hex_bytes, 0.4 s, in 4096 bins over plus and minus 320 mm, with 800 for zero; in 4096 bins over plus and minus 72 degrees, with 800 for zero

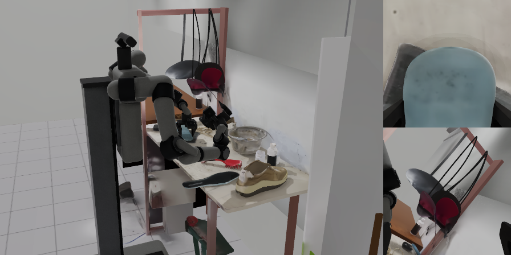R 97 539 1744, -30 -43 85, 79 -61 -3, 89. L -29 805 2067, 0 100 -6, -96 -2 -27, 65. Camera 837, 0 34 94, 100 0 0

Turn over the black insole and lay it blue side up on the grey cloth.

8008008008008008000097FC8028197F88067FE014
